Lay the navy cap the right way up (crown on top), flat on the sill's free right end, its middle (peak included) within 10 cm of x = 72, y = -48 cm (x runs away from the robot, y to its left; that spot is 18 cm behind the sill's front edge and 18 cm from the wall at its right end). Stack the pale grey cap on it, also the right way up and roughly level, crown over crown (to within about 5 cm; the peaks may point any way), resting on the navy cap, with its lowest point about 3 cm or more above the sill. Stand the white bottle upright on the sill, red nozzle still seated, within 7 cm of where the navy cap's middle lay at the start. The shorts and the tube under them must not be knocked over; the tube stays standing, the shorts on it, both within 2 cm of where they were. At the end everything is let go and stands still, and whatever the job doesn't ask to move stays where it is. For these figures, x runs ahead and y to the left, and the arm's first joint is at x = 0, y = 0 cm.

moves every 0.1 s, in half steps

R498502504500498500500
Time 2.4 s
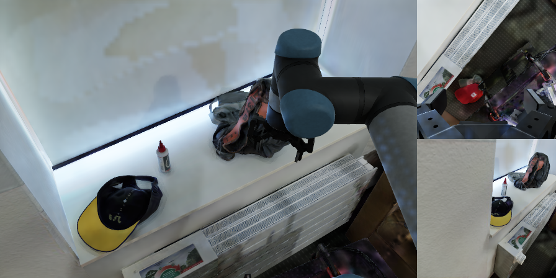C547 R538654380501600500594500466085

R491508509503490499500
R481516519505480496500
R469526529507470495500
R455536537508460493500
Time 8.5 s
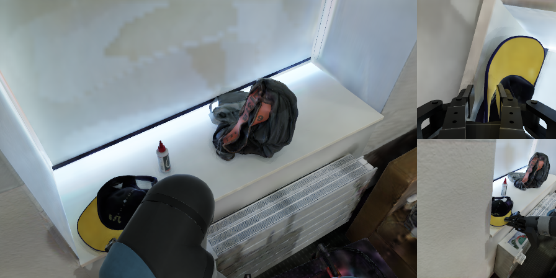C547 R429728359453547574454415524026

R499500502500500500474
R499500502500500500474
R499500502500500500475
R499500502500500500490
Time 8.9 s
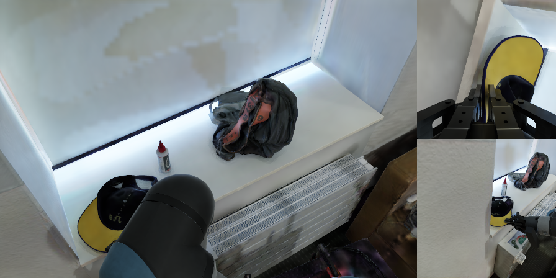C547 R429728359452547574454415524007

R499500502500500500493
R499502502500500500493
R500502500500500500493
hold
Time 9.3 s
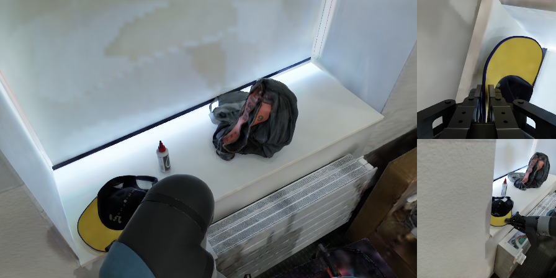C547 R429728359452546575454414524006

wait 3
R505492498504502497494
R510480498506506497494
R513470498509506496494
R512468495509506496494
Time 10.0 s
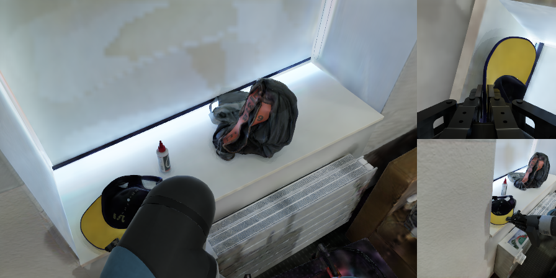C547 R431725359455544578453414522004

R512468495511506497495
R510470494510506498496
R511470497507496499496
R514468496504486500496
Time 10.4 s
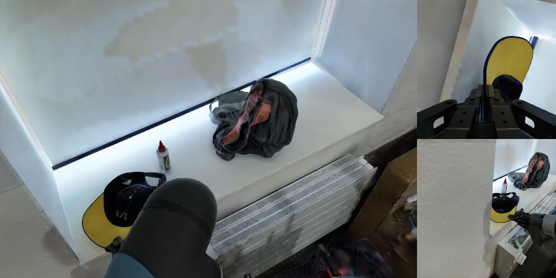C547 R433720358457541580452414518004

R517466498503480499496
R517466498504480500496
R512474499502486501496
R512474499504484502496
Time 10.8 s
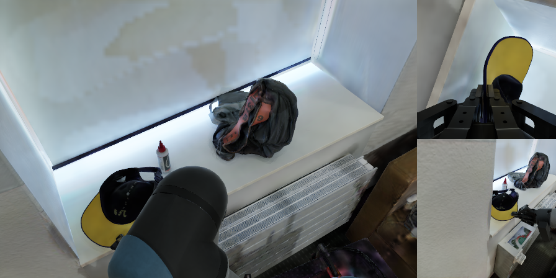C547 R436716357448540575450414511004

R516474500502480501496
R521468500502474501496
R513478500502482501496
R512476499502482501496
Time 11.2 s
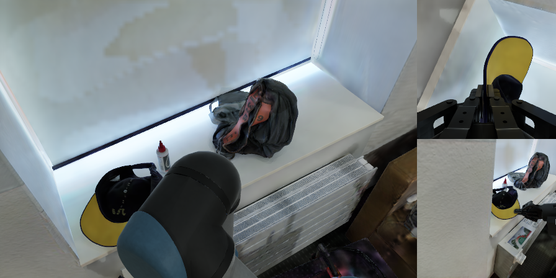C547 R438712357439540568449414504004

R513476500502478501496
R521472500500474500496
R518474500501472503496
R521472500502470501496
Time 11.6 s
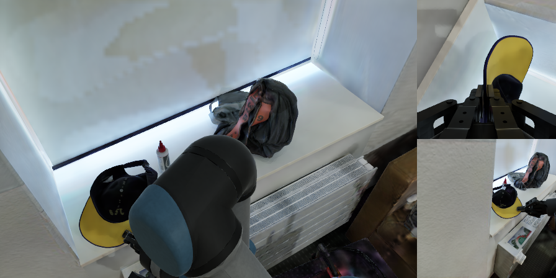C547 R442709357429540558448414496004

R518474500502472501496
R519472499502472501496
R519472499501472503496
R521472500502474501496
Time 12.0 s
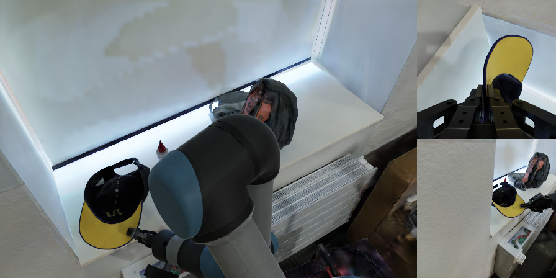C547 R445705357420540544450414487004

R521472500502474501496
R521472500502472501496
R519474499502472501496
R510482498502484501496
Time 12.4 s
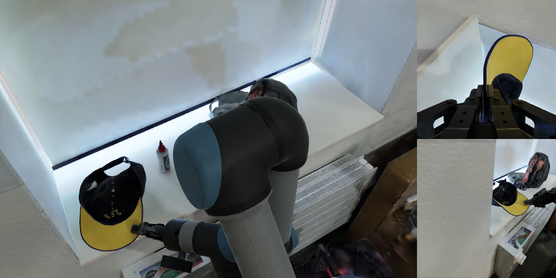C547 R449701357414540530453414479004

R503492499
hold
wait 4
R501494507
R506482526499500502496
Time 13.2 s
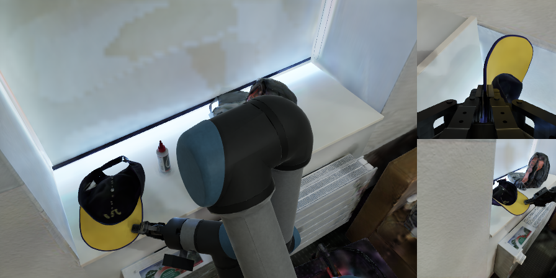C547 R449700357413540530453414478004

R514464555497500505496
R525444586497500510496
R539422609498500512496
R559402627500502516496
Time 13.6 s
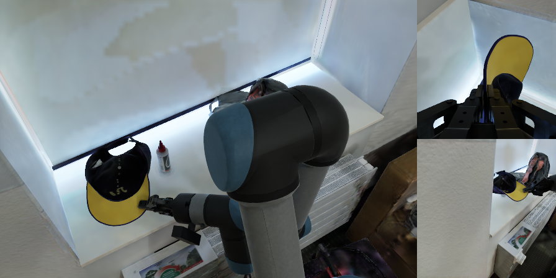C547 R454690373411535529459411480004

R582378635501502519496
R605360635504504522496
R630340626506504526496
R649328611510506528496
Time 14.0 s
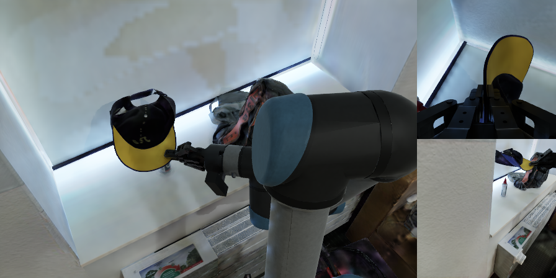C547 R474665396407521532471407479004

R663318589514506530496
R669312565516508529496
R670314538519508528496
R660322515521510525496
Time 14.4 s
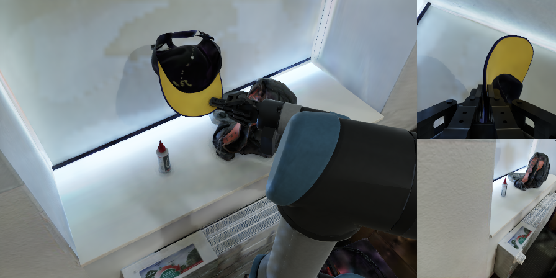C547 R504631407407501537487405470004

R643338495522510523496
R620356482521510520496
R596382477518508517496
R570412479517506511496
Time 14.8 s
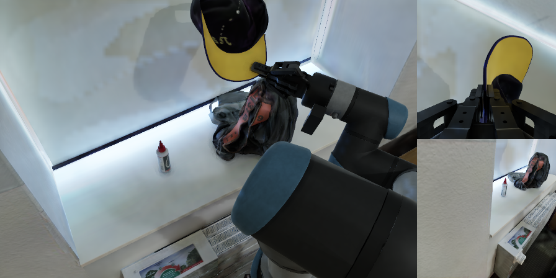C547 R525607404410485541497409459004

R542446484511504506496
R519474494505502503496
R505492498
hold
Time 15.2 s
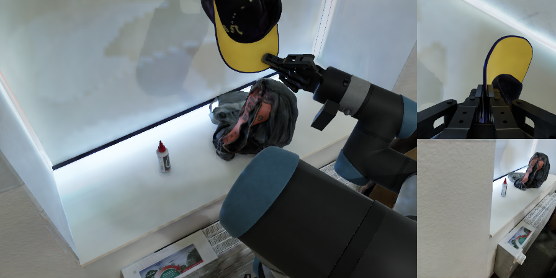C547 R529602403411481542498410456004

hold
hold
hold
R506498506496498503496
R519498519486496513496
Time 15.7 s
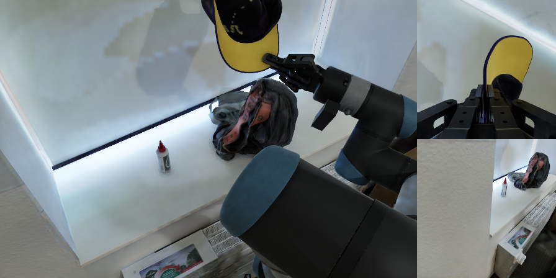C547 R529602403411481542500409457004

R543500539472492526496
R567504561456488540496
R595510582444484554496
R618520601433480566496
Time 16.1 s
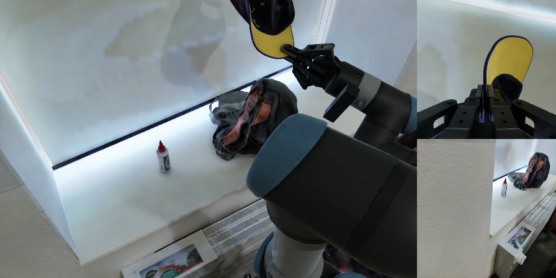C547 R542603414414469542527405485004

R641536618426478579496
R661556631422474587496
R677582640419474597496
R691610643418474603496
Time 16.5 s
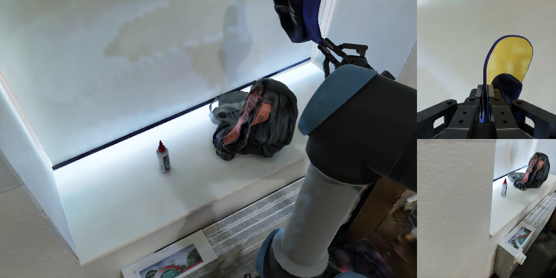C547 R571614438431447550572439534004

R699642642420476607496
R702676635425478612496
R694704621431480613496
R682730606435484613496
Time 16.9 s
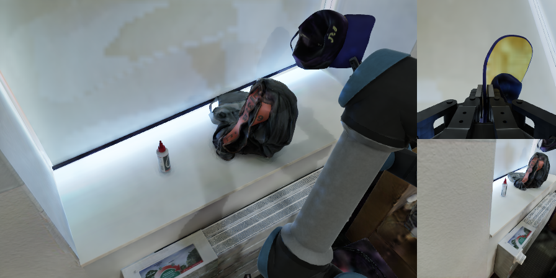C547 R606646461465439571581518556004

R663744585443490608496
R642748564448494602496
R618740542457498593496
R593722525464500580496
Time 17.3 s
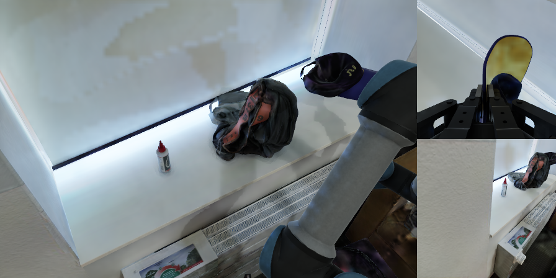C547 R631689473497452588548576544004

R569690512472504565496
R546644502479504548496
R528592499487502529496
R512542499494500515496
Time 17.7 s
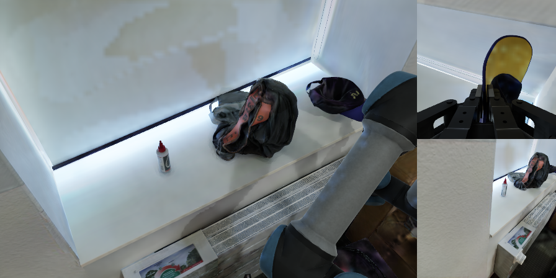C547 R639712473511464593525591533004

R504512500
R500504500
R500504500
R498504499
R498504499
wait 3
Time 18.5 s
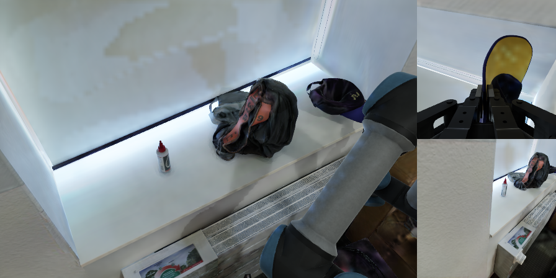C547 R640713473511464593524591532004

hold
R501522507
R504562518
R505580521
R504554514
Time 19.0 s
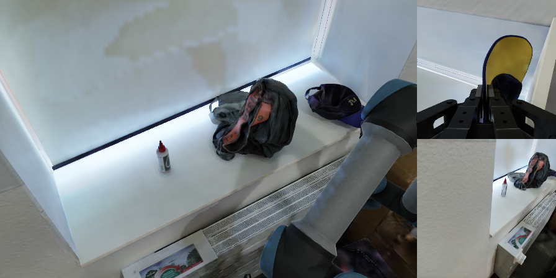C547 R640723476511464593524592532004

R500516504
hold
hold
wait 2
R500498500499500497518
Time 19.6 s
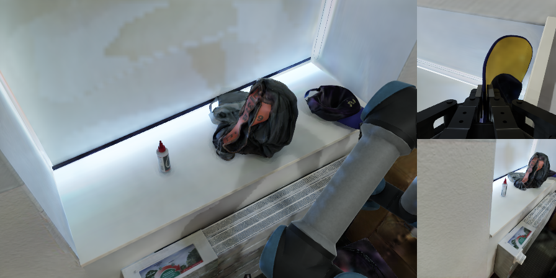C547 R640724476511464593524592532004

R500498500501500498518
R499502488500500500518
R498506478500500500507
R498512470
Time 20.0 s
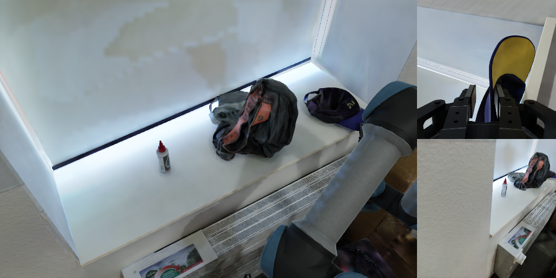C547 R640725474511464593524591532022

R498512470
R497514467
R496516466
R496516466
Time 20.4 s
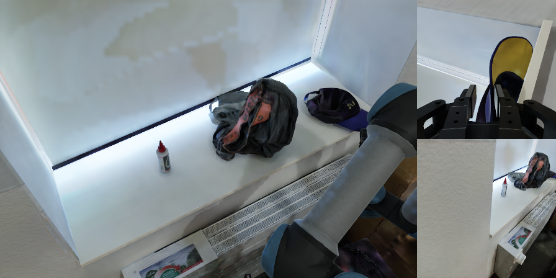C547 R639726468511464593525591533022

R497518467
R498514478
R499502481
R497488480
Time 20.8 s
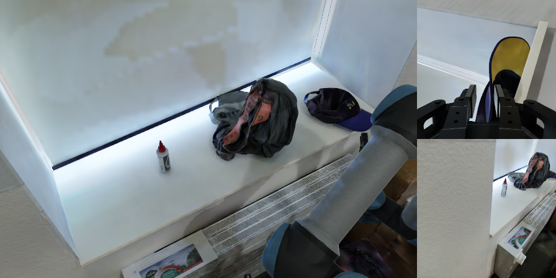C547 R639727465511464593525591532022

R498480474
R500484479
R501480489
R501474494
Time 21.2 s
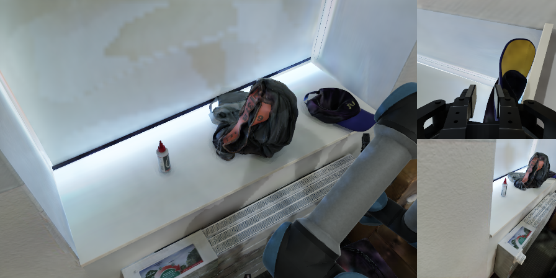C547 R638724462511464593525591532022

R500464496
R500464496
R500466496
R502474496
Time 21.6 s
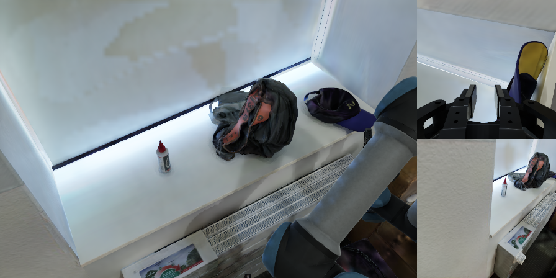C547 R638718461511464593525591532022

R500474496
R502470496
R500466496
R502466496
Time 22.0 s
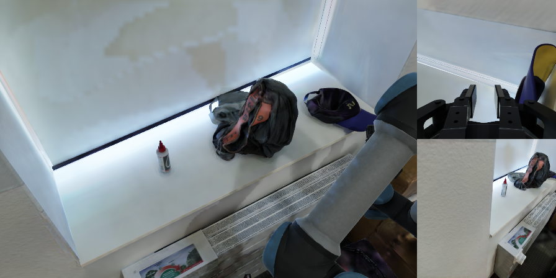C547 R638713461511464593525591532022

R500466496
R500472496
R500474496
R500472496
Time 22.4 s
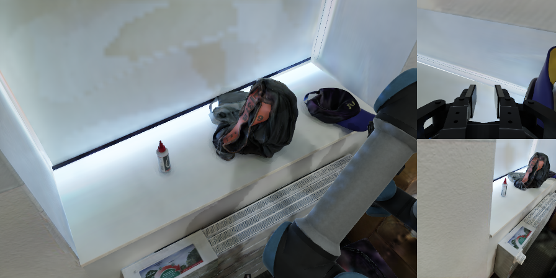C547 R638707460511464593525591532022

R500466496
R500466496
R502468496
R502474496
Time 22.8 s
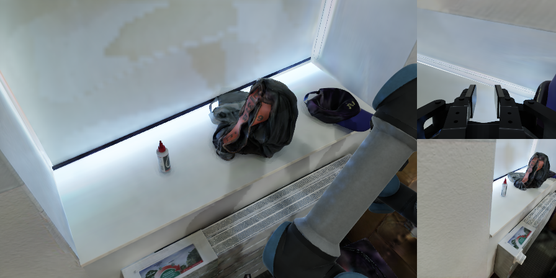C547 R638702460511464593525591532022

R502484496
R500496496
R501500498
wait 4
R496498503
R486496513499494497500
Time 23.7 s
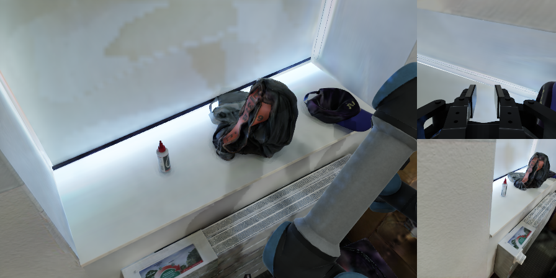C547 R638700460510464593525591532022

R472492528499484493500
R454486544499474488500
R438484557500466484500
R422484565499460481500
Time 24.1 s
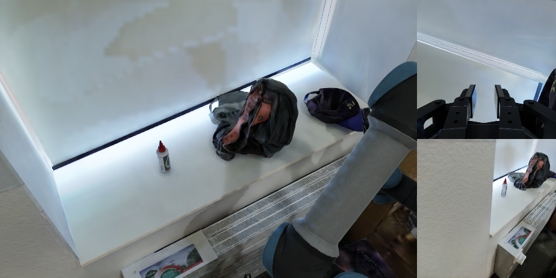C547 R629698468493465593526590536022

R408486571497454476500
R395490569496448473500
R386494569494444469500
R383502562491442466500
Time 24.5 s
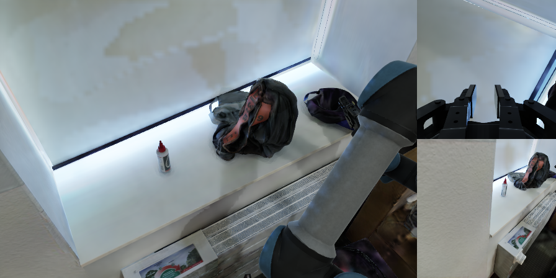C547 R611695480457472586529586542022

R381508557489442460500
R383516549489442458500
R388524540486442454500
R398530534486444450500
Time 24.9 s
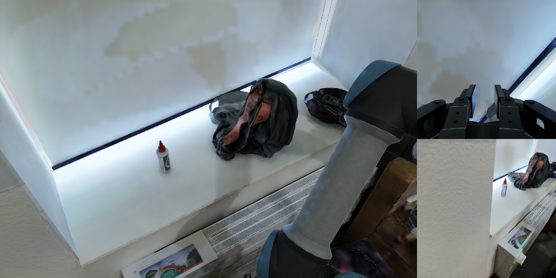C547 R591697488424494565535580548022

R412534528485448447500
R427536527486452445500
R442538524484456444500
R457534525487460443500
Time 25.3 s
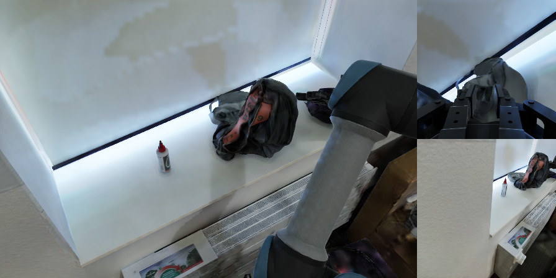C547 R578703493413529539547570553022

R473530524488464442500
R486524526490470442500
R495520527491474445500
R503512529492480451500
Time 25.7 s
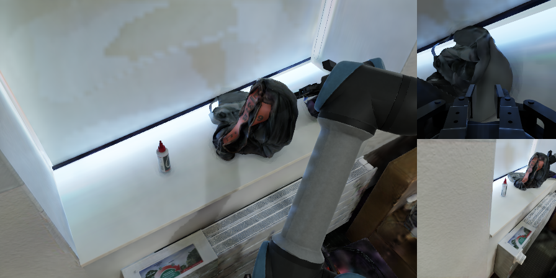C547 R576706498423560521559555559022

R510506528495482454500
R513500527495486459500
R512498524496490464500
R511496522497494471500
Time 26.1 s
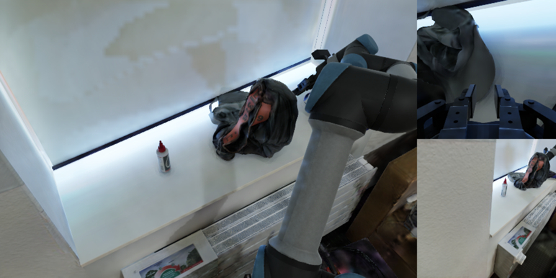C547 R579706502439578513566541563022

R508498515500496479500
R505498512500496487500
R499502506501498494500
R498502504
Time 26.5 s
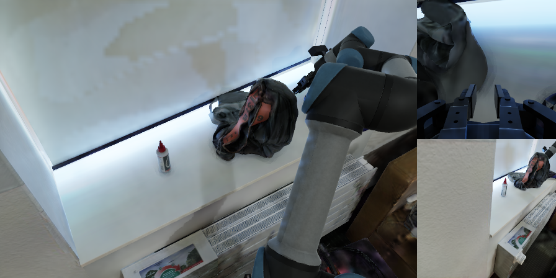C547 R580705504446583513568535564022

R497504501
R497502501
R497502501
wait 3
R493512505501492503508
R486522509502486505508
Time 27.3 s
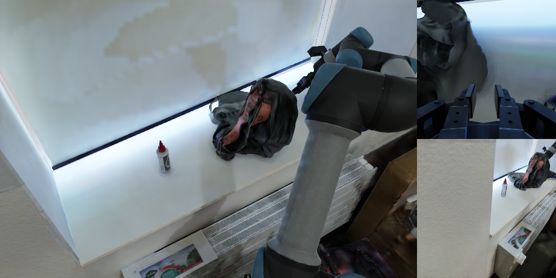C547 R579706504445582511566535566026

R483528511501482507508
R484528509501482507500
R490518506500488504500
R490520506502488505500
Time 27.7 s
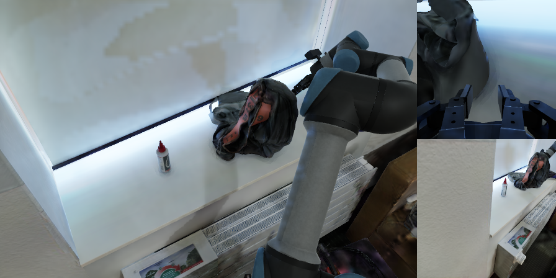C547 R576710506441580506558537572030

R487520507502488505500
R483528511501482507500
R483528511501482507500
R489520508500488504500
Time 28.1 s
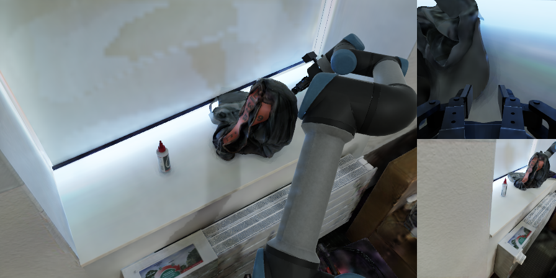C547 R574715507437578501549539578030

R490518506502488505500
R487520507500486504500
R484526509501482507500
R484528509501482507500
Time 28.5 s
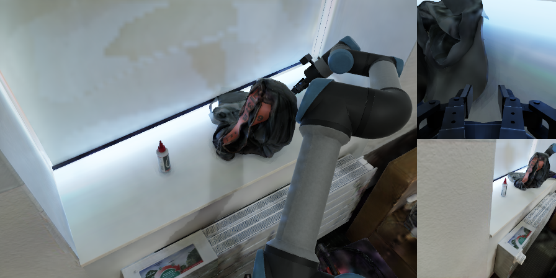C547 R572718509435576496541540582030

R490520506500488504500
R485516503499492506500
R478516499499494506500
R470520500500494509500
